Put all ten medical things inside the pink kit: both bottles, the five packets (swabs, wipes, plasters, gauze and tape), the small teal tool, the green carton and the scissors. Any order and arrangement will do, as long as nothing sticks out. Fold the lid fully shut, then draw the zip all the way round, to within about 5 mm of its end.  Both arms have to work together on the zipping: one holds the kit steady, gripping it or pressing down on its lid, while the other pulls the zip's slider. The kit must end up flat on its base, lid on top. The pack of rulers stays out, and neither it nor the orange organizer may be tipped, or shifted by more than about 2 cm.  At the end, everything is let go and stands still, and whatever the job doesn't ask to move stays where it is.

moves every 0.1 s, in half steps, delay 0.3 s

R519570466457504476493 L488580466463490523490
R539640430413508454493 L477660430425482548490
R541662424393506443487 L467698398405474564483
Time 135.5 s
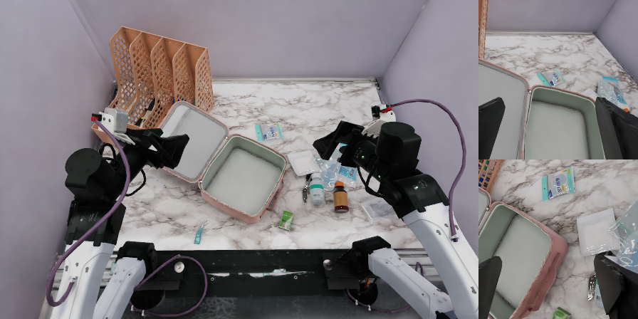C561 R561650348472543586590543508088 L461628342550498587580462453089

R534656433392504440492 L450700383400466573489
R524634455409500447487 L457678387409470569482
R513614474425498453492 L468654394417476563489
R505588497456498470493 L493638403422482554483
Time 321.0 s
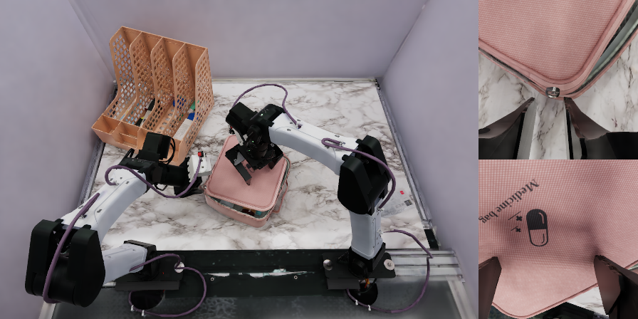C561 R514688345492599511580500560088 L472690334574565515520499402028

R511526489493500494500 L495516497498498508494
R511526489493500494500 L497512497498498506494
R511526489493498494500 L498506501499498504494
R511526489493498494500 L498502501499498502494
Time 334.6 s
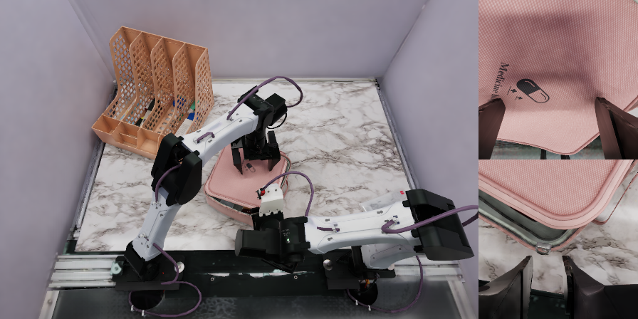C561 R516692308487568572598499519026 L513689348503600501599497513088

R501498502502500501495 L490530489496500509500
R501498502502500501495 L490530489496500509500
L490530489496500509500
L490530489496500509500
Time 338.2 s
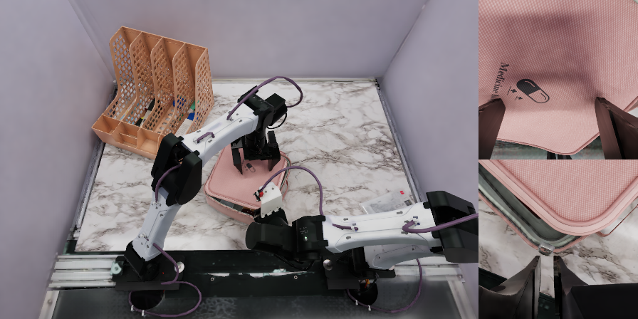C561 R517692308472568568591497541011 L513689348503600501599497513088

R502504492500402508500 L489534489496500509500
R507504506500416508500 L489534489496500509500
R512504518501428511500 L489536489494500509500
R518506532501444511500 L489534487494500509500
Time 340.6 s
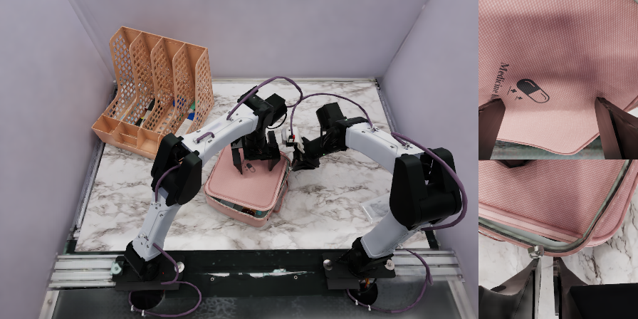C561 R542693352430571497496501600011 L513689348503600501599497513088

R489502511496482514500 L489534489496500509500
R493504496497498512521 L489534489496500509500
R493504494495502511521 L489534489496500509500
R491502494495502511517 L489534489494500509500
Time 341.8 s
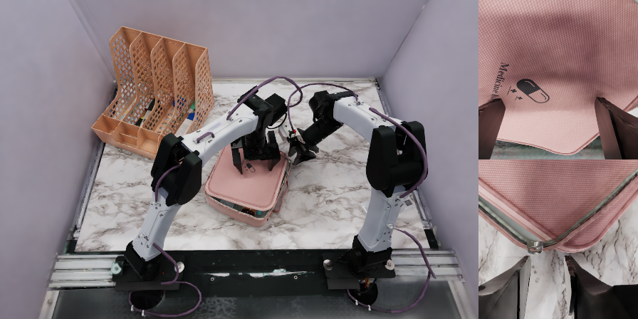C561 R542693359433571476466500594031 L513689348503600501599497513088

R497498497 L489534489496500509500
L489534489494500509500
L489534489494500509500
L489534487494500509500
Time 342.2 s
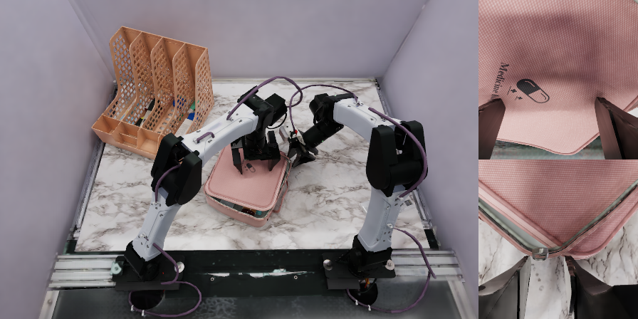C561 R541694357431567474466502594031 L513689348503600501599497513088

L489534489496500509500
L490534489496500509500
L490534489496500509500
L489534489496500509500
L489534489496500509500
R529478501490510491500 L487512488496502509500
R556458500477520484500 L485488488494504509500
R559456513461560469500 L489474503508514502500
R553462528448598453500 L497460520522526495500
R536478512436616444500 L481462509538546496500
R525474507438624438500 L463460492551564495500
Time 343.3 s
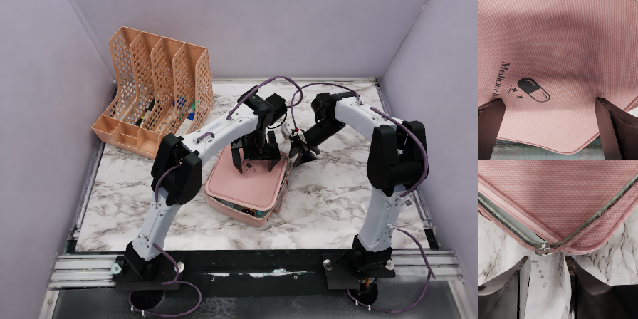C561 R544691358431567475471505595031 L513688348502600500599498512088

R520468501442622437500 L446460463550564499500
R518468496442620437500 L446456453546560498500
R517470498445620436500 L467466460536546495500
R518468503447620436500 L474484466523532498500
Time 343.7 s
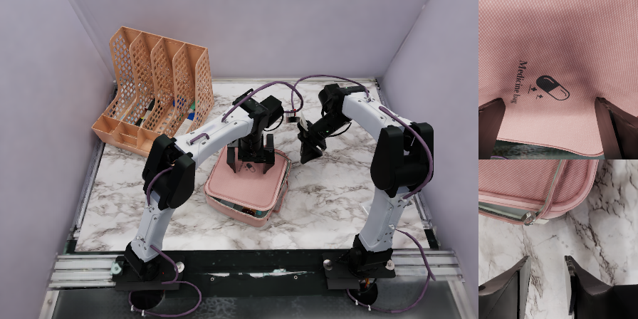C561 R549689359439578485522534591031 L506688346501600507600499493088

R513470512450622439500 L484496483515516500500
R508480519453624444500 L494498492510506501500
R501496527460632454500 L501496498510502501500
R494506531470638463500 L502492501511502499500
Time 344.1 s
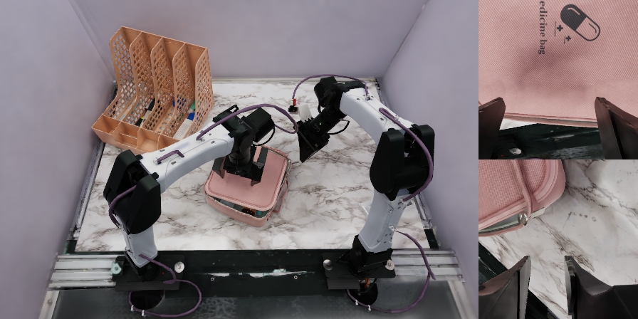C561 R550685359456589491572541556031 L499683337505598518596500472088

R496506524478644465500 L502492501509502498500
R497506518483646464500 L502492501509502498500
R501500511487646463500 L502492501509502498500
R503488511491646463500 L502492501509502498500
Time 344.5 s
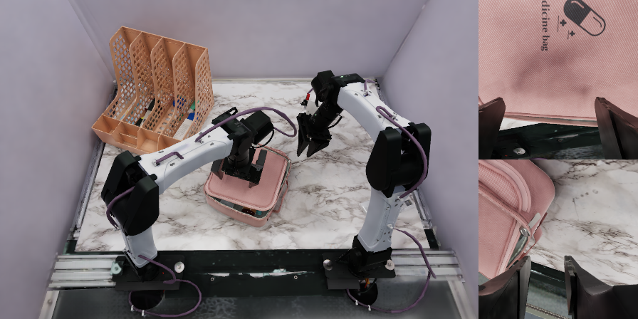C561 R550684361470595494595530499031 L498683337505598518596501471088

R505486512494646461500 L502492501507500498500
R510490509492646461500 L503496503
R503494503495618465505
R497496495496592470505 L499504502
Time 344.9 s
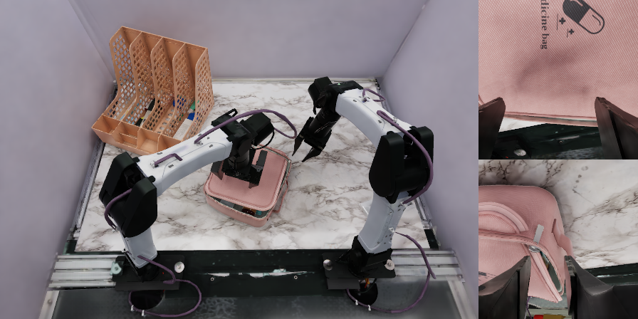C561 R548686360483598497578512439031 L498683336505598520595501470088

R503494495498558477500 L500504500
R511492497500538484500 L499504498
R520490501502524486500
R520490501504514486500
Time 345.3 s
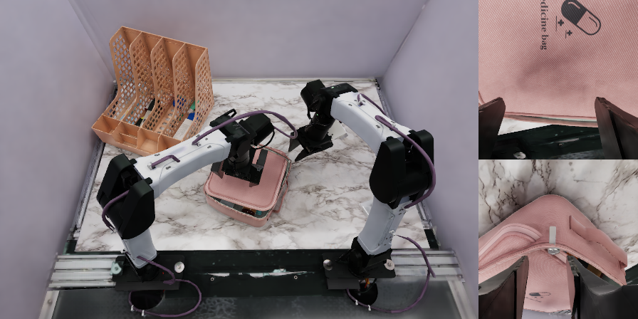C561 R545686360494600498540500408035 L498682337506597522595501470088

R521490499504510486500
R520490501505508489500
R518488501504506491500
R514490502504504493500
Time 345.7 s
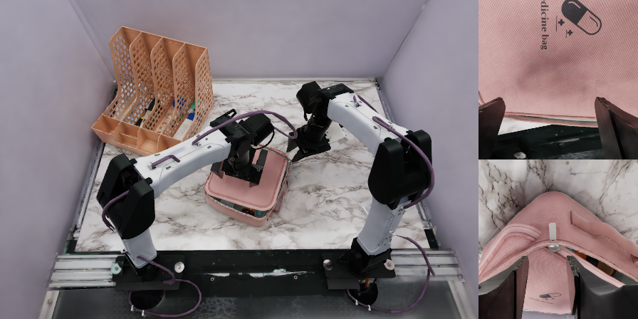C561 R545686360496600497530498405035 L498682337506597522595501470088

R506494500
hold
hold
hold
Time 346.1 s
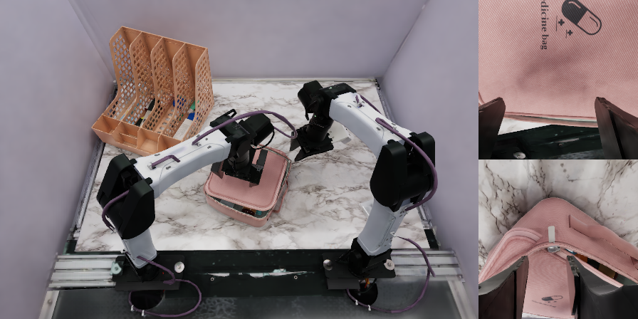C561 R547685360500600499527499404035 L498682337506597522595501470088

R497500503
R497500503
R497500503
R497500503
R497502503
R497502503
R497500503
R491516512505496503500 L507518506502500499500
R487530519509492504500 L513534512505500495500
R488544515507494504500 L510542509503500495500
R492558506 L507538506503500495500
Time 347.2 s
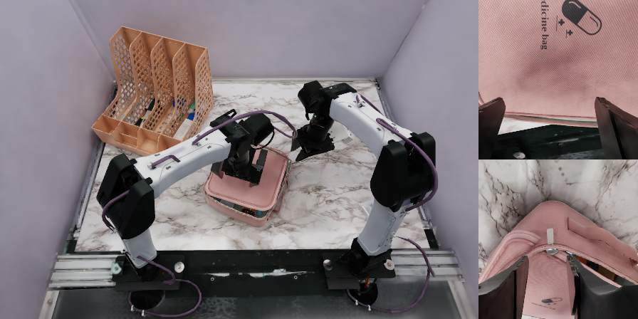C561 R548685360501600499527498404035 L498682337506597522596501470088

R496558493496496501500 L502530501503500497500
R498554483492496500500 L497526497502500499500
R496542484492496500500 L497524497
R495534486492496500500 L497522497
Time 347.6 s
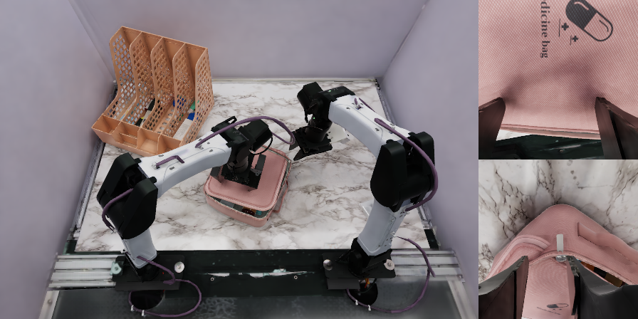C561 R547688362500600502527502404035 L497688336505598521596501470088

R494526490494496500500 L497522497
R496524491494496500500 L497522497
R496522491496496501500 L497522497
R496522491496496501500 L497522497
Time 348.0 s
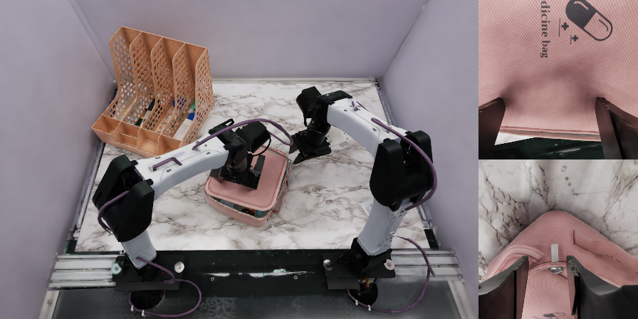C561 R547691361501600501527501404035 L497688336507597523596500470088

R496522491 L497522497
R496516493 L497522497
R497508497 L497522497
L497522497
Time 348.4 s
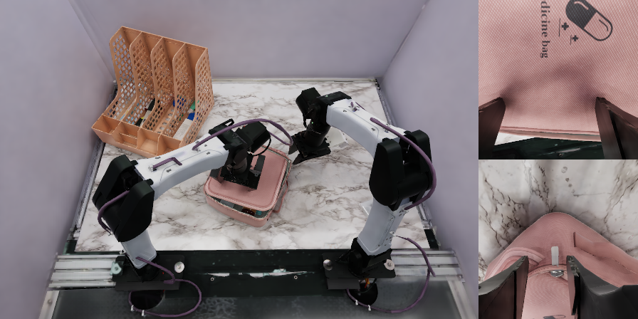C561 R547692360500600500528500404035 L497688336507597523596500470088

L497522497
L497522497
L497522497
L497522497
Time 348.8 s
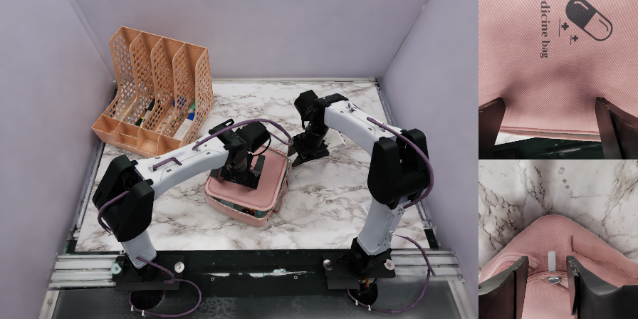C561 R546694360500600499529499404035 L497688336507597523596500470088

R502498499500500500491 L497522497
R502498499500500500491 L497522497
R502498499500500500482 L497522497
R502498501500500500483 L497522497
R502496501500500500484 L497522497
R500496500500500500489 L497522497
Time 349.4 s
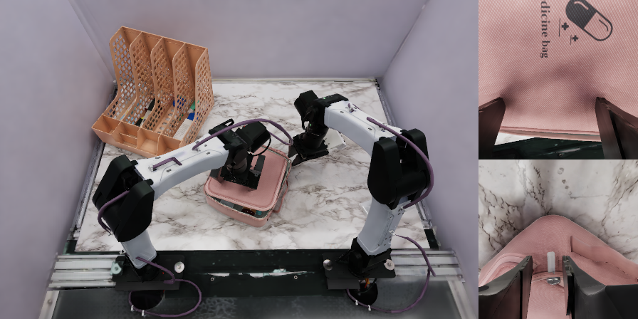C561 R546694360500600499529499404026 L497688336507597523596500470088

R501496498500500500491 L497522497
R501498498500500500492 L497522497
R502496499500500500495 L497522497
R501496498 L497522497
